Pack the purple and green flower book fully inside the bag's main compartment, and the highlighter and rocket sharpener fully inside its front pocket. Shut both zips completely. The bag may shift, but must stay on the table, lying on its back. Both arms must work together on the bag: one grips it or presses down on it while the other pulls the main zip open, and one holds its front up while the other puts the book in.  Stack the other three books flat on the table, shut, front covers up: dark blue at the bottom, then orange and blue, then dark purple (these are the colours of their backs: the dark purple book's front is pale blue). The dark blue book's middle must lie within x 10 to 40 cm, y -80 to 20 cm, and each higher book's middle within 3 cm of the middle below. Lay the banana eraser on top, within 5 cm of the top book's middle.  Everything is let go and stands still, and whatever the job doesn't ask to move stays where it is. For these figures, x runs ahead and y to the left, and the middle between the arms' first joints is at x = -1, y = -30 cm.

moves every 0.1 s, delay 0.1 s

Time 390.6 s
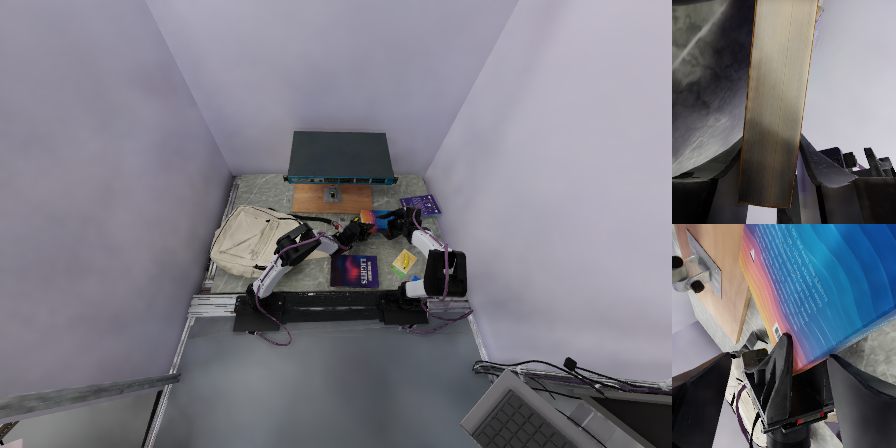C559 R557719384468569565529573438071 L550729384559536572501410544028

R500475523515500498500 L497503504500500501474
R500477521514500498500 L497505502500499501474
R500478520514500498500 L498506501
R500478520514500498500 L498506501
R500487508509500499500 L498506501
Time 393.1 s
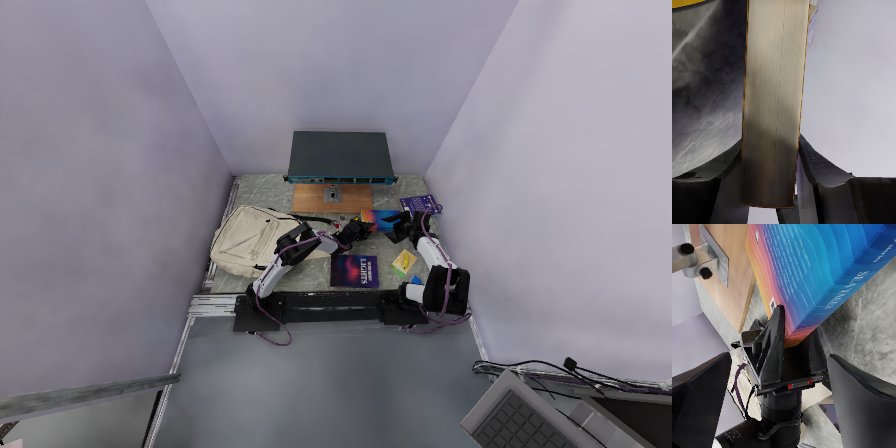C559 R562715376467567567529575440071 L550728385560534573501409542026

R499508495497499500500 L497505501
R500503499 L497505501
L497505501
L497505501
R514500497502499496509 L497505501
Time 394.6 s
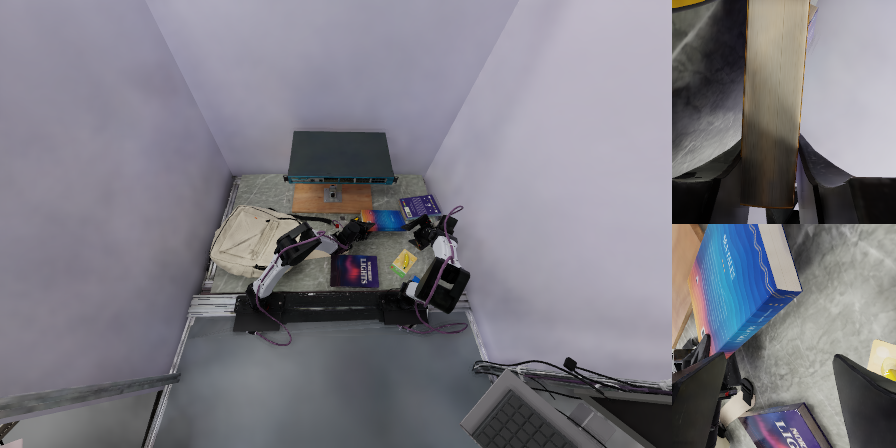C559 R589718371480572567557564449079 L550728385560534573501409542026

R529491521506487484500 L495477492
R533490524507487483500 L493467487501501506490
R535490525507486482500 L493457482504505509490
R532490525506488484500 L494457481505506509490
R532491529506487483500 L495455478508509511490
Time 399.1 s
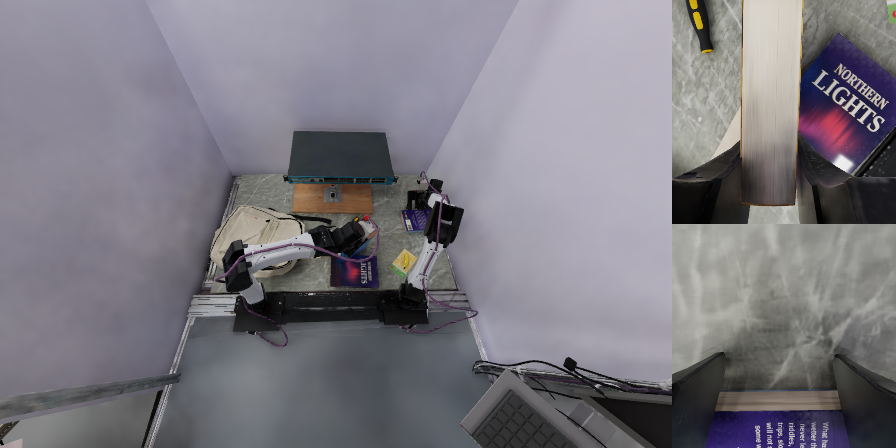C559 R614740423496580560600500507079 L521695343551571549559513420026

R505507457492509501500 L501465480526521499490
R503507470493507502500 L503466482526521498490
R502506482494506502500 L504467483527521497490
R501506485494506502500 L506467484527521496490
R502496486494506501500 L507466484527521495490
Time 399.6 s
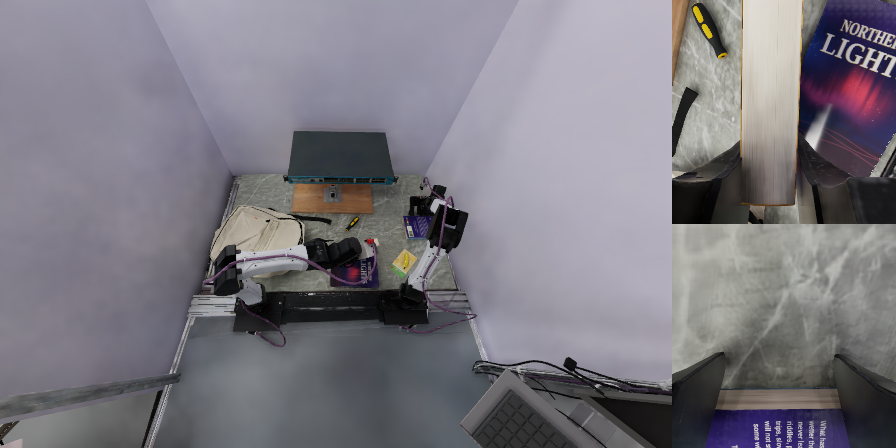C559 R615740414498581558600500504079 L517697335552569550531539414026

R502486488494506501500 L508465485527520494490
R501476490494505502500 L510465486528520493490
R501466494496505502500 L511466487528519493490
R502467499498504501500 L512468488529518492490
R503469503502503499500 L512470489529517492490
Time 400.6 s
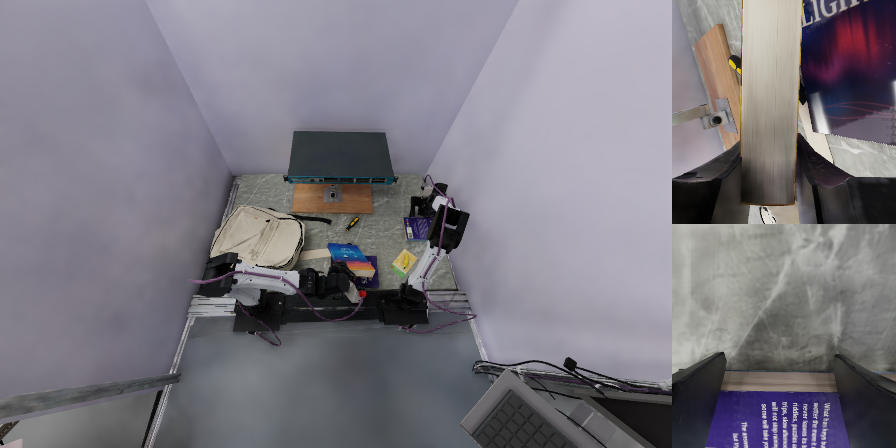C559 R615738409497587549600503500079 L513708324560558555476579444026

R504480510506501497500 L514485490529513491490
R503489507504501498500 L516479492522509489490
R502497506 L515479491520509489490
R501502504 L514479490518509489490
R500504503 L512481489518509489490
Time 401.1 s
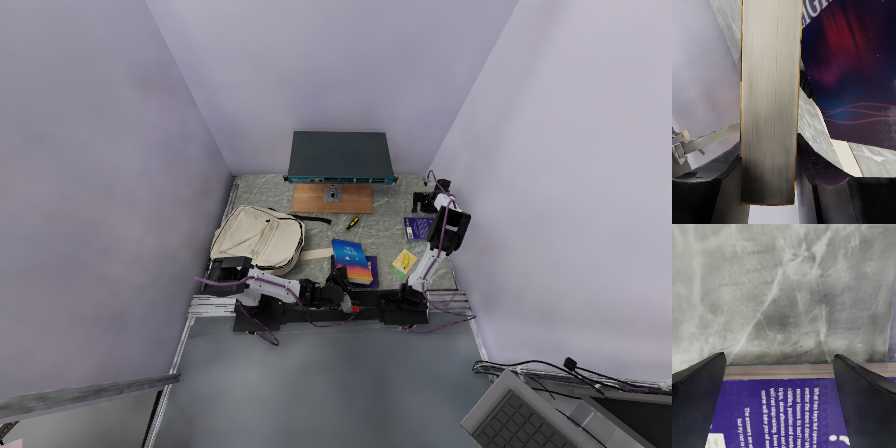C559 R616731411500585553600501498079 L514715322565548558462588470026

R500504502 L511478490514507488490
R500504502 L511477490512506488490
R500505501 L511477490510506488490
R499505500 L510479489510506488490
R499505499 L509480489510506489490
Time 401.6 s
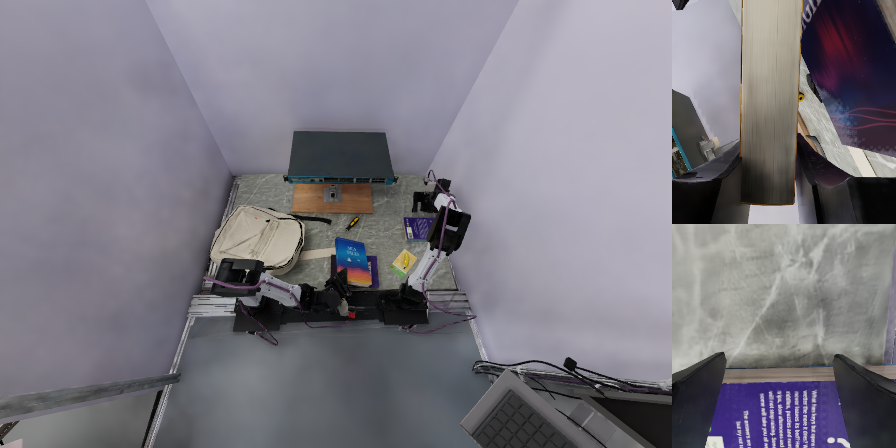C559 R616731412501584554600500498079 L515718321568542560457589486026

R499505499 L508480489509506489490
R500505498 L508481488509506489490
R499505498 L508479489506505488490
R499505499 L508477490504504488490
R499505499 L508475490502504487490
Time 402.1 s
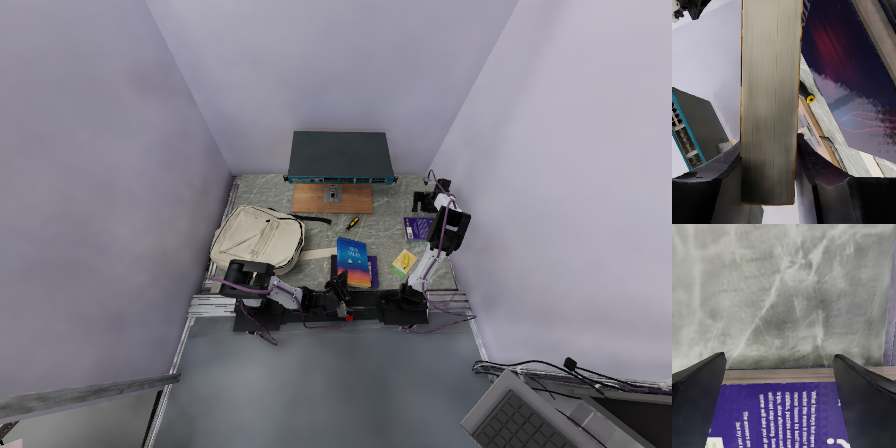C559 R616730412501584555600500498079 L515720320570538560454589497026

R500505499 L507475491501503487490
R500504499 L507475491501503487490
R499502499 L507475491500503487490
L507475492500502487490
L507475495499501487490
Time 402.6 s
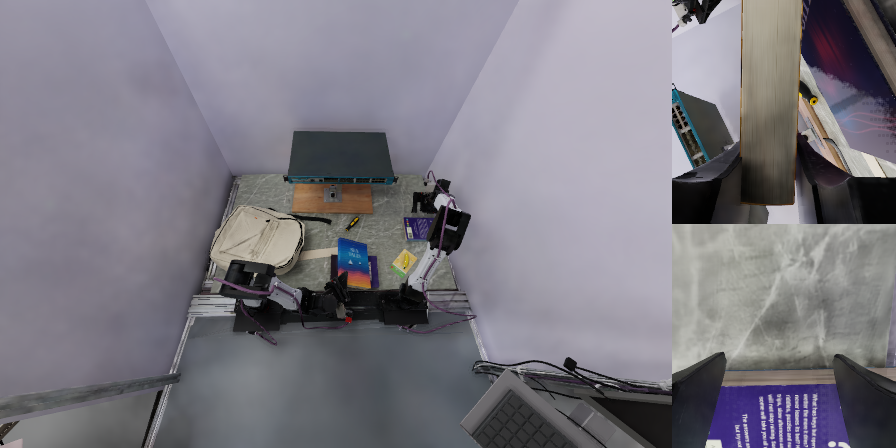C559 R616732412501584554600500498079 L515720319571538559454589500026

L507476498499500487490
L505478500499499489490
L504484501499499491490
L502491501500499495490
L501497501
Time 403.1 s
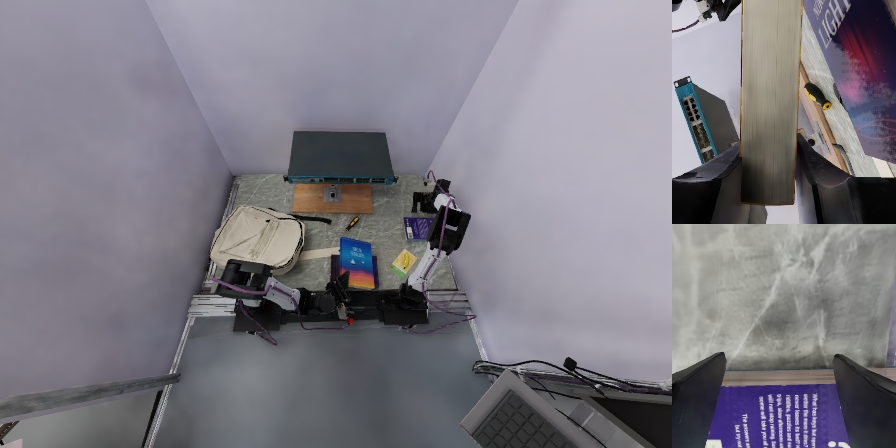C559 R616732412501584554600500498079 L517714318575531558463593500026

hold
L499502501
L500503500
L500504500
L500503500
L500504500
L500504500
R497498485500500500486 L500508498
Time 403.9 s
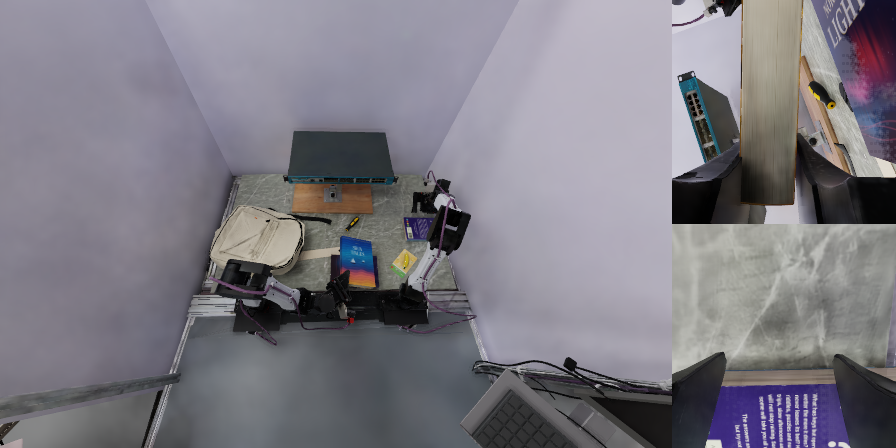C559 R616732412501584554600500498079 L517713318576529559465594500026

R495497470500500500486 L500513496
R493494457500500500489 L500517494
R494482457503500499500 L499519493
R495481456503500499500 L499517493
R494484458503499499500 L499515494
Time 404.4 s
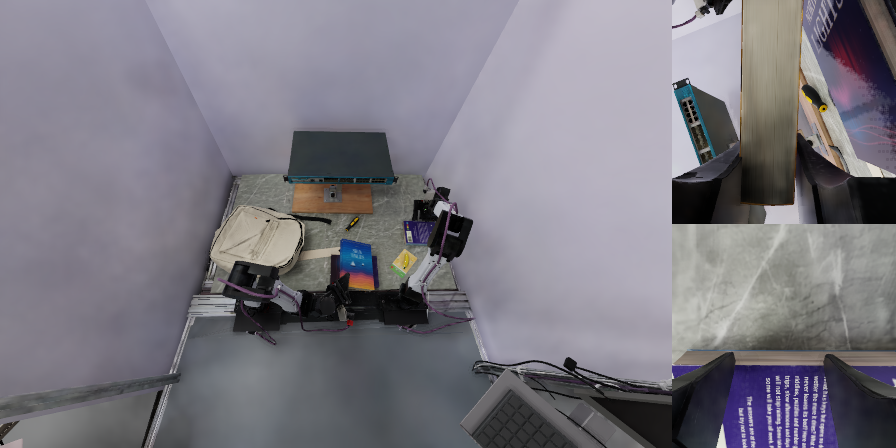C559 R614733399501586551600501496066 L517718316575531558462592501026

R494498468503498499500 L499516494499498497490
R496509478504497499500 L499518493499498497490
R496517487502497500500 L499514495498498497490
R496521490500497501500 L498509497498499498490
R494523487496498503500 L498509500493499501520
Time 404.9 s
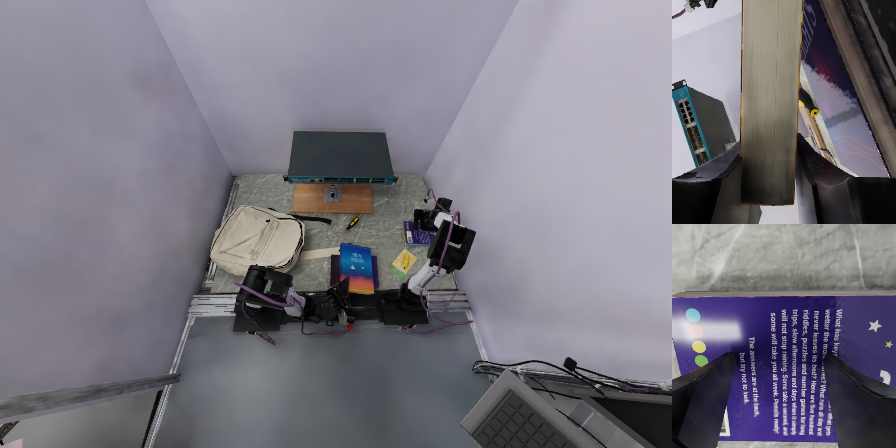C559 R612734387502585552600500496065 L517723314575528559464593502026

R491529480492498504500 L498510501489498503520
R488536472488498506500 L499512502486498505519
R485542466484498507500 L500514501483499507500
R485541466484498508500 L502517501482499509525
R485541466483499508500 L501521501480500511525
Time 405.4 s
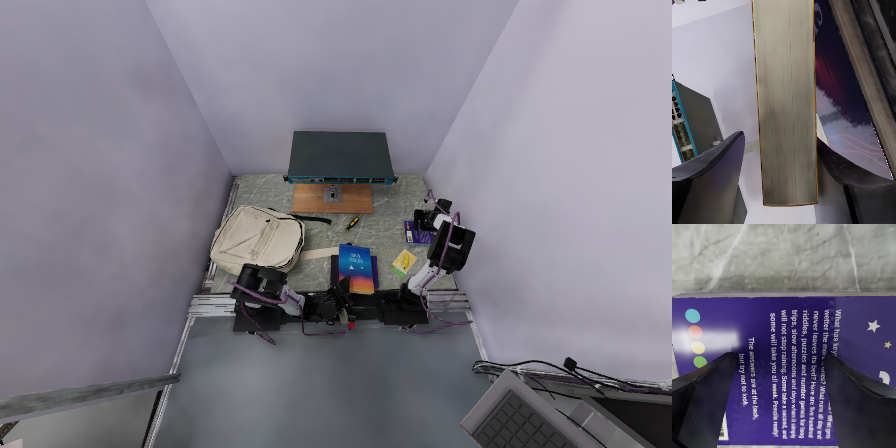C559 R613734388503583555600499496065 L517722315574531559466594493049

R476541466484498509500 L500525500480500512518
R466541465484497511500 L497527500479500513500
R456541464484497510500 L490526497481501513500
R448541463484497510500 L484523494484501512500
R450541463482497510500 L485520493487501510500
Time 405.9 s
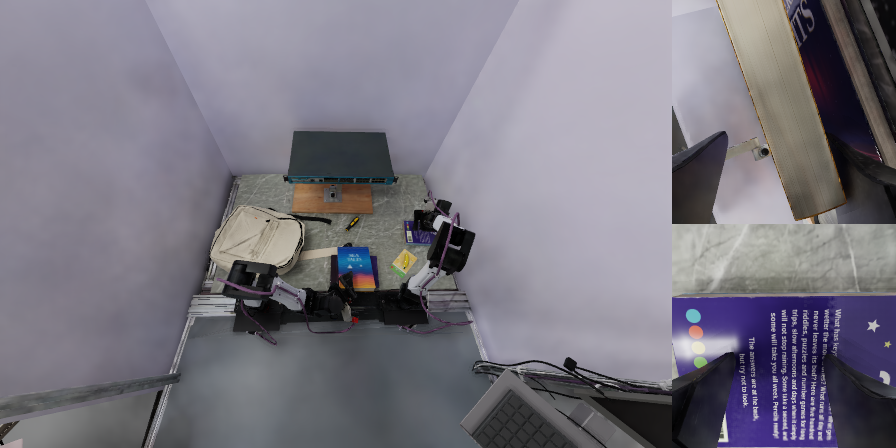C559 R612734389504581558600498496065 L518723317571544555463590477070

R446541461481496510500 L481519491490501509500
R457541458479498509500 L483521492492502509500
R453541455479499509500 L477521491493502510500
R459541454478498509500 L478522493494501510500
R454541452478498508500 L474523491494502510500
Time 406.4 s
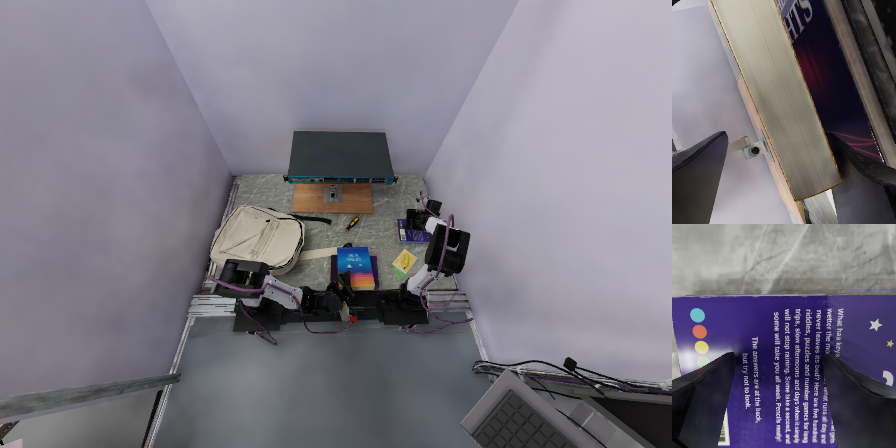C559 R602734391503579561600498498065 L516722316571546553464589472070

R461541452478498508500 L478523492494502510500
R455541451478499507500 L473523492495501510500
R461541451478498508500 L477522494495501510500
R457541451478499507500 L472517492495501510500
R465541451477499507500 L476517494495500510500
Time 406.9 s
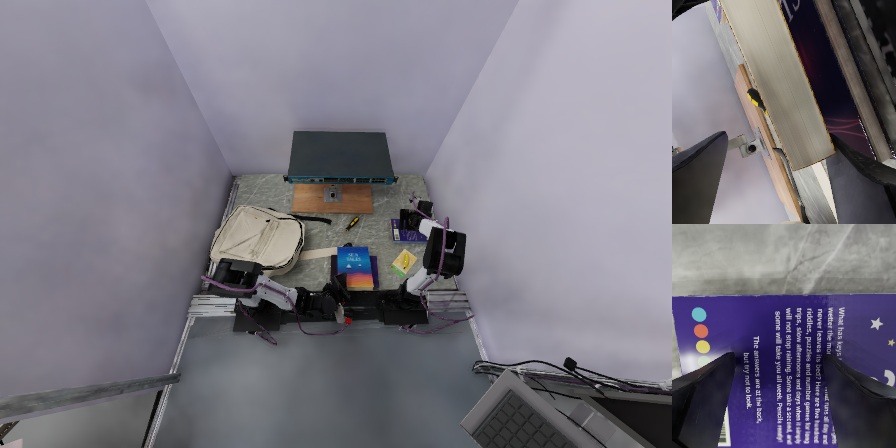C559 R594734391502578563600499498065 L512723314572547552463588472070

R459541451477499506500 L471511493496500509500
R466541451477498506500 L475516495496500510500
R462541450477498505500 L471510496495500513500
R460541450478498505500 L469503497495499514500
R465541450477498505500 L471507497495499515500
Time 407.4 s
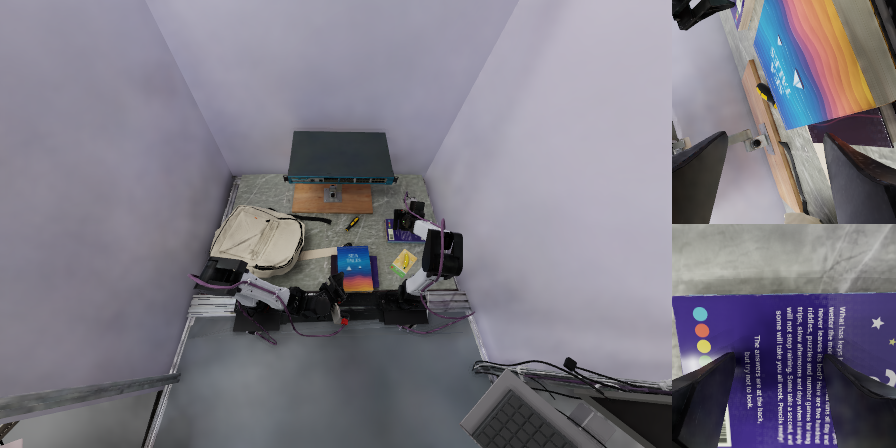C559 R587734391502577564600498498065 L508716313574543552468590471070

R469541450477498505500 L476508496495499514500
R468542450477499504500 L479509501490496510514
R462542450478499504500 L478507506486493506514
R464541450478498504500 L481507505486494505510
R463542450478498503500 L485509507483492501500
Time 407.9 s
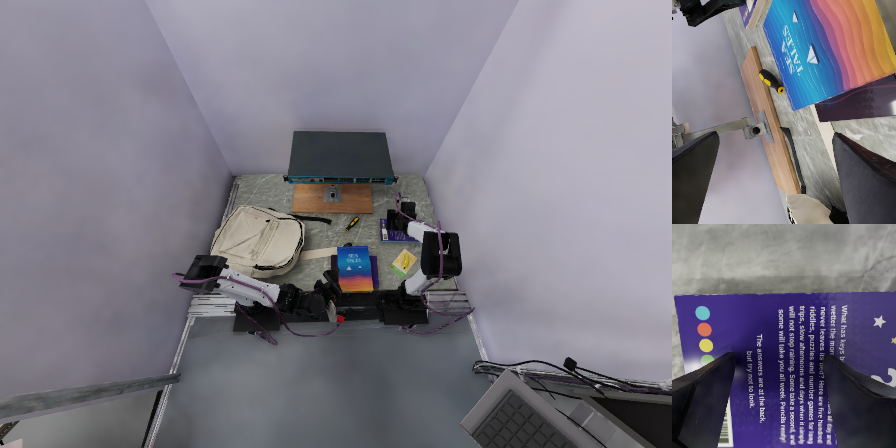C559 R578734391502576565600499499065 L504708314573543553472590465083

R464542450478499502500 L488516508480491501500
R459542450478499501500 L488520511477490499500
R467542450477498501500 L490520505481493501500
R470543451477499501500 L492518503480494499500
R472543453478500500500 L494518503478494497500
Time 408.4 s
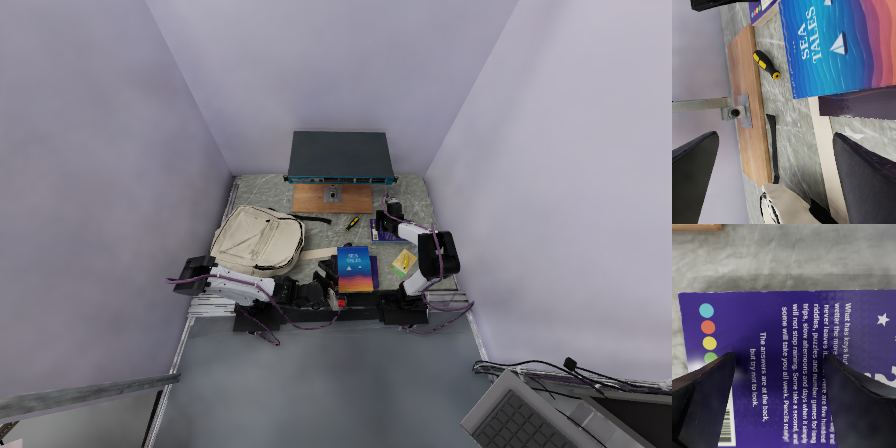C559 R566734390500575566600499501065 L502705320572541556490586450084

R466543454478500499500 L494516508475491494500
R472543454478499499500 L494513509474489492500
R483543455477499499500 L496512506473490491500
R495543455477499499500 L497513505472490490500
R499543455477499499500 L496514505472491490500
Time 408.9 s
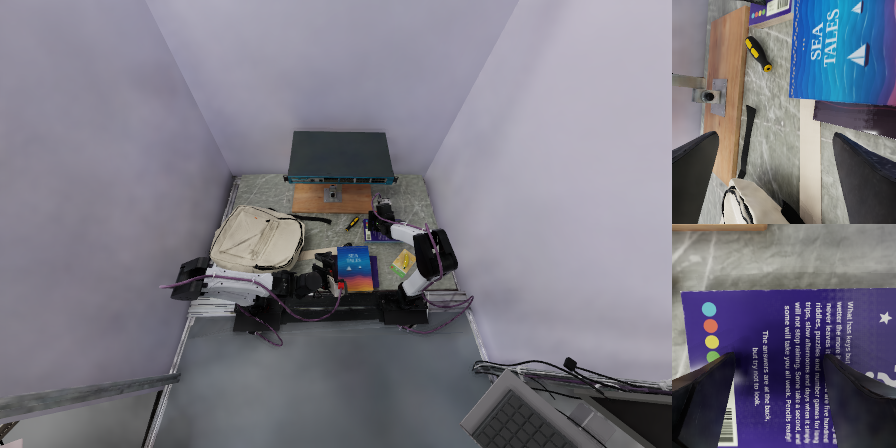C559 R557734389501574567600499500065 L501703327570539559513575435084

R499532466481500499500 L496515503473491491500
R499521477486500500500 L497515501474493491500
R499516483488501500500 L499516498476495493500
R499503487491501500500 L498516500475494493500
R499490490494501500500 L499514501474493491500
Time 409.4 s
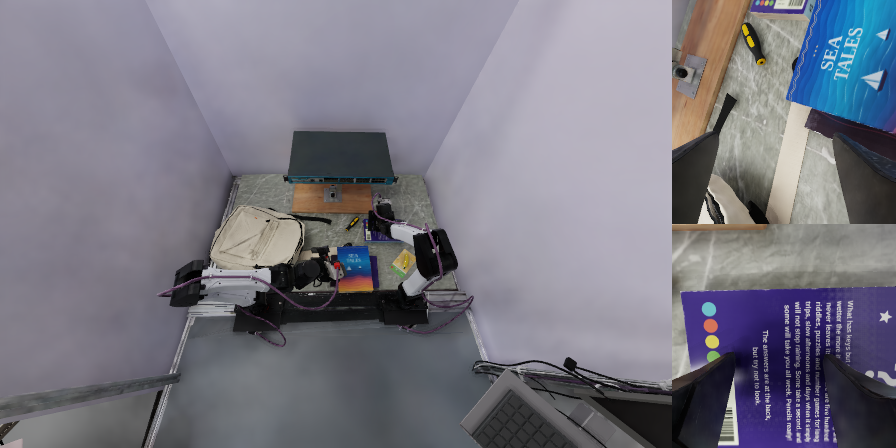C559 R557734389501575566600499499065 L500701333569538562536556426084

R499490491495501500500 L499514498478495494500
R499483488496505506505 L500515498477495493500
R498476486497508512505 L501515499475495492500
R498475489498512518500 L502514503473492489500
R498477492499514522500 L503514505472491488500
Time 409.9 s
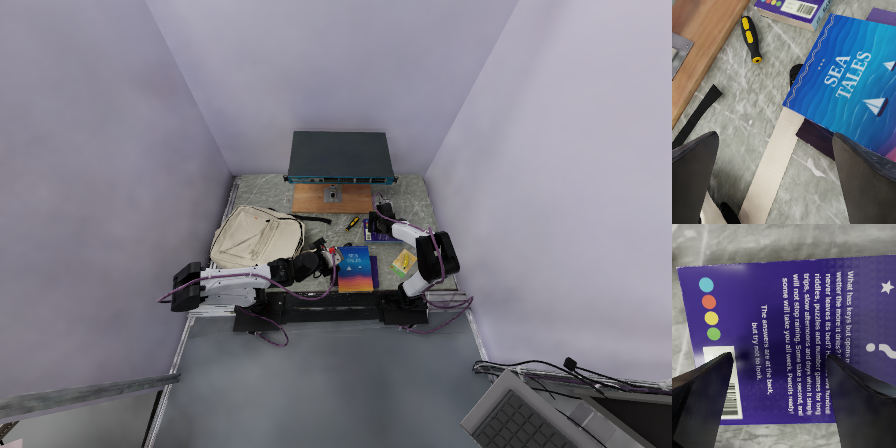C559 R557732384500579561600503495069 L500699338567536564553536424084

R500484494498515523500 L506517503471491487500
R499490493497515524500 L508519503470492487500
R497493491496514524500 L510518504470492485500
R497494489496514525500 L511517505470492484500
R497495488496514525500 L513518504470492484500
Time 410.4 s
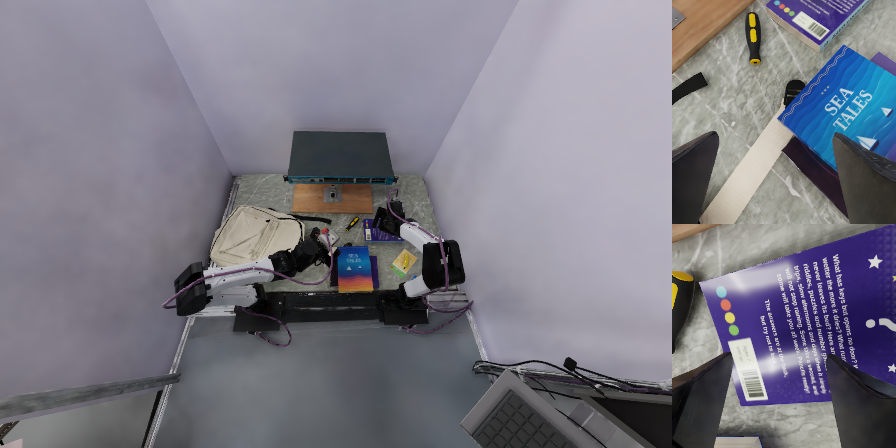C559 R558727384491579561593528476069 L500698345564536568570507429084

R497495488496515525500 L515518504470492483500
R496494489497515525500 L517518504471492483500
R496492491497515525500 L518518505471492482500
R496491493498514526500 L519518506471492482500
R496490495499514526500 L521518507471492481500
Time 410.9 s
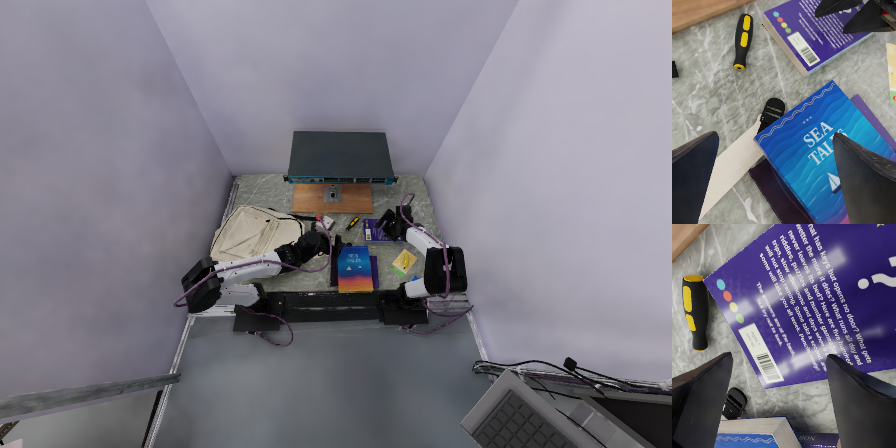C559 R559727379482579559575550457069 L504699352562536570578475443084

R496490495500514526500 L521518508471492481500
R495489495500514525500 L521518508471492481500
R495489496500514525500 L521518508471492481500
R496489498500514525500 L521518508471491481500
R496503499500512522500 L521519508471491480500
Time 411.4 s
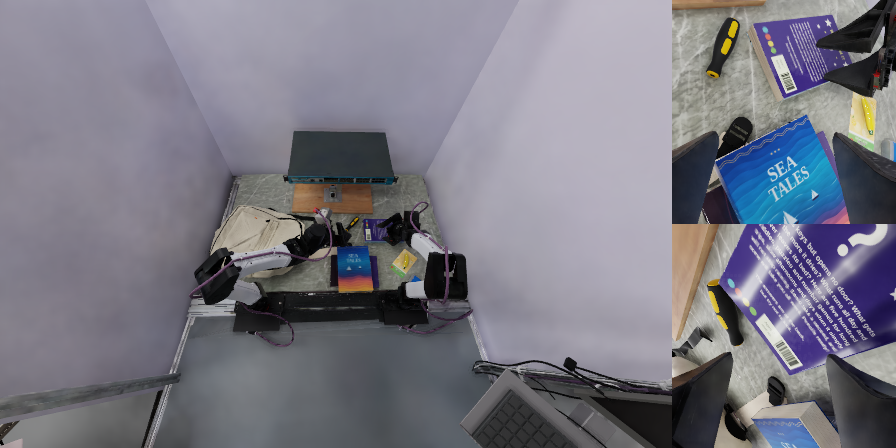C559 R560726377473574561549565442069 L511700360561535571575446462084

R496516499501509517500 L520519508471491480500
R495515501502505512500 L520519509471491481500
R496508503502502507500 L520519510471491481500
R498497507503501504500 L520519510471491481500
R499498504502500502500 L519521510470491481500
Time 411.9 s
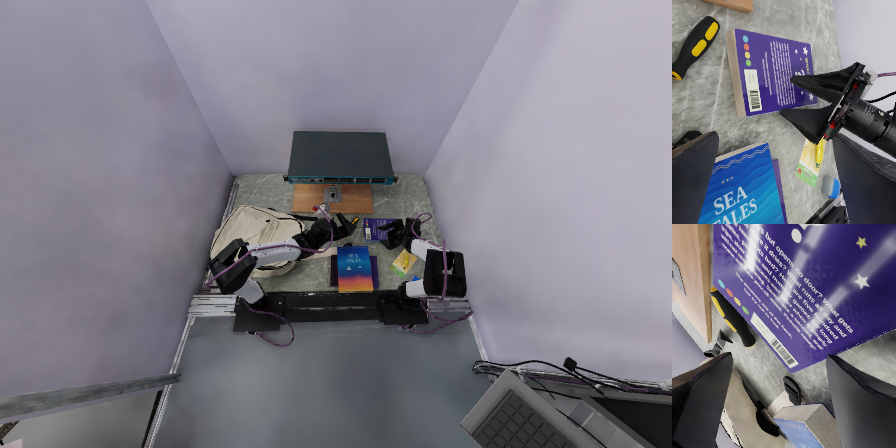C559 R559730375467570563532571437069 L518701367559534573562423487084

R499499503 L517522509471492482500
R499499502 L516522507473493484500
L513522504475494487500
L509522499479497492500
L508522499481498494500
